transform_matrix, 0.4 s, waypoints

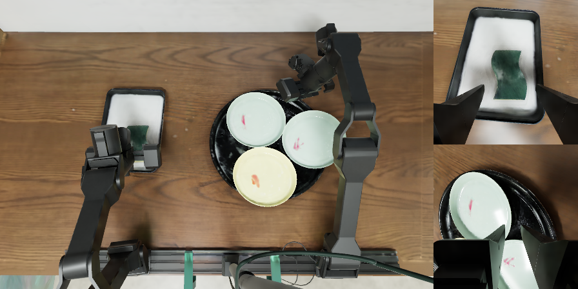R 464 -178 78, -8 38 -92, 39 -84 -38, 22. L 293 283 90, 56 3 -83, 5 -100 0, 75. Camera 31 39 910, 32 1 -95, 1 -100 0
right matrix: 0.916 0.392 -0.082 0.464 0.392 -0.836 0.384 -0.178 0.081 -0.384 -0.920 0.078; gripper: 0.022
left matrix: 0.826 0.054 0.561 0.293 0.046 -0.999 0.029 0.283 0.561 0.002 -0.828 0.090; gripper: 0.075

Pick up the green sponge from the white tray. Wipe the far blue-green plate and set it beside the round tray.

right matrix: 0.914 0.403 -0.050 0.462 0.390 -0.836 0.385 -0.173 0.113 -0.371 -0.922 0.062; gripper: 0.024
left matrix: 0.816 0.047 0.576 0.298 0.040 -0.999 0.025 0.281 0.577 0.003 -0.817 0.074; gripper: 0.076
